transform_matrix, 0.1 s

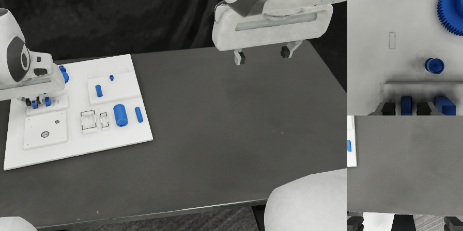R 334 -242 320, 1 -2 -100, 2 -100 2, 78. L 587 299 34, 0 0 -100, 8 -100 0, 21. Camera -122 5 700, 66 -11 -75, -17 -99 0
right matrix: 1.000 0.023 0.013 0.334 0.023 -1.000 -0.019 -0.242 0.013 0.019 -1.000 0.320; gripper: 0.078
left matrix: 0.997 0.082 0.003 0.587 0.082 -0.997 0.000 0.299 0.003 0.000 -1.000 0.034; gripper: 0.021

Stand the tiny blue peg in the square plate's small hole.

left matrix: 0.997 0.082 0.002 0.585 0.082 -0.997 0.001 0.298 0.002 0.000 -1.000 0.043; gripper: 0.022
